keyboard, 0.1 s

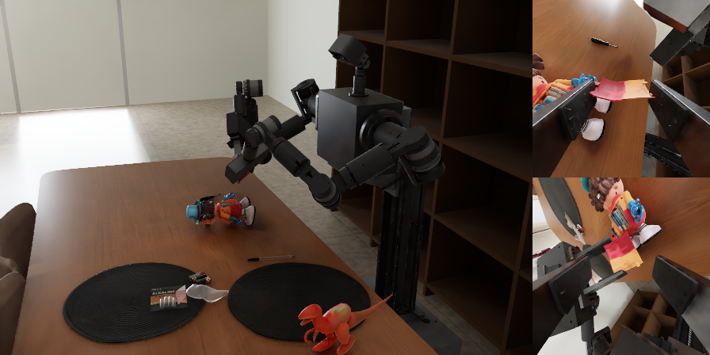R -86 633 1914, 6 74 -67, 37 61 70, 65. L -80 667 1856, -14 66 74, 73 -44 53, 54. Camera 845, 0 34 94, 100 0 0

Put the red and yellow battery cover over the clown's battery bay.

R> s1 i1 e8 l6 x1 L> a3 s1 i1 q8 l9 x11
